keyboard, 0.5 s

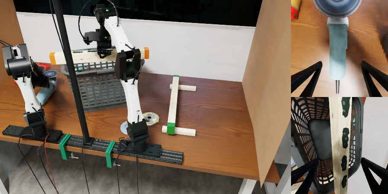R -223 492 1164, -28 83 48, -13 -53 84, 97. L -609 748 1206, 5 88 46, 100 -2 -8, 85. Camera 853, 0 56 83, 100 -1 0

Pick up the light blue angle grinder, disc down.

-
